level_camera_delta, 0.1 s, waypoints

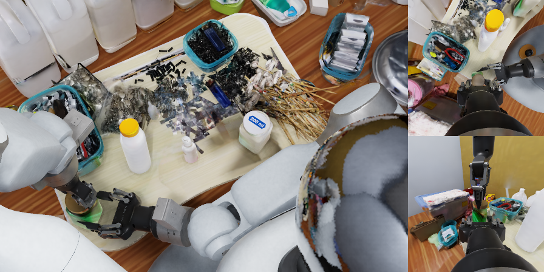R -243 1173 324, -90 38 24, 26 0 97, 56. L -249 1115 330, 0 100 -1, 85 0 -53, 53. Camera 1230, 0 92 38, 100 0 0

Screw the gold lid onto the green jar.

R500501500499500501460 L500505501500472500459
